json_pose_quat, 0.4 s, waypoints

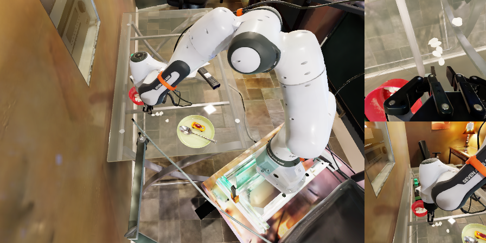R 543 325 38, -1 1 -100, -75 66 2, 27. Camera -49 527 898, 44 -29 -85, -56 -83 0
{"arm": {"position": [0.543, 0.325, 0.038], "rotation": [0.004, 0.409, -0.912, -0.008], "gripper": 0.027}}

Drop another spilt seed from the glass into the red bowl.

{"arm": {"position": [0.532, 0.324, 0.018], "rotation": [0.001, 0.440, -0.898, -0.002]}}
